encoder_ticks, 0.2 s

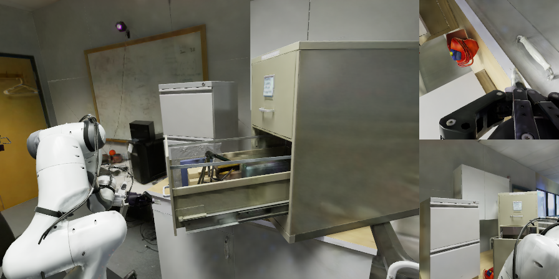R joints 63 34 -12 -118 -74 111 82, 523 261 35, 72 -61 -33, 3 50 -87, 1. Camera -175 -544 633, 81 53 -24, 53 -84 -5
2766,2432,1909,704,1206,3307,2980,1

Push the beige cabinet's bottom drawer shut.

2789,2262,1907,555,1202,3262,2960,0
